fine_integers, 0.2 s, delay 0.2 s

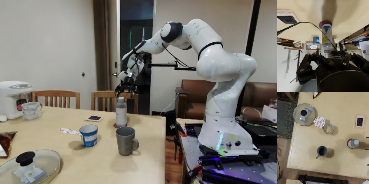R 487 -265 170, -1 87 -50, -100 0 1, 89. Camera 255 610 416, 15 -96 -23, -99 -16 2
48661,-26544,17049,-15780,15906,9278,8860

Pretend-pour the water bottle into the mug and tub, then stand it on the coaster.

48982,-26719,16847,-15846,15897,9306,8817
